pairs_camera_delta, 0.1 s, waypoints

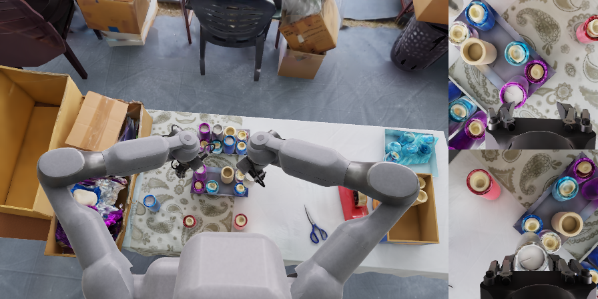R 106 104 1189, -2 37 93, -64 -72 27, 49. L -136 88 1230, -1 36 93, -75 61 -24, 70. Camera 1326, 1 -36 -93

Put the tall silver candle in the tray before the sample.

R: position x=-64 y=-30 z=-16 rotation rx=+0.1 ry=-0.5 rz=-0.6 grip=-21 | L: position x=-51 y=+35 z=-15 rotation rx=-0.2 ry=+0.3 rz=+0.6 grip=+1
